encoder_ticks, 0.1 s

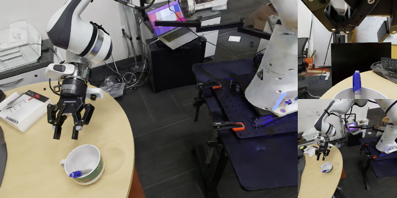R joints -42 54 42 -100 45 131 -128, 675 124 218, 15 90 -42, 99 -17 1, 51. Camera 421 454 645, 1 -71 -70, -99 9 -11
1570,2659,2525,913,2560,3534,591,51

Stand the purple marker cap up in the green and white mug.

1561,2649,2528,899,2564,3529,590,50
